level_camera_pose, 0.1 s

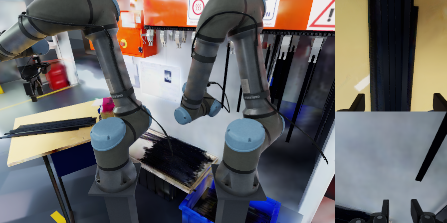R 227 514 1070, 45 57 69, 88 -15 -45, 31. L -666 397 934, 1 100 0, 23 -1 -97, 88. Camera 577, -1 46 89, 100 2 0
R557629518545557569588485455031 L333599483501600500523499403088

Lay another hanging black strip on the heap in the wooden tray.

R565611518551548572583494445032 L333599483501600499523499403088
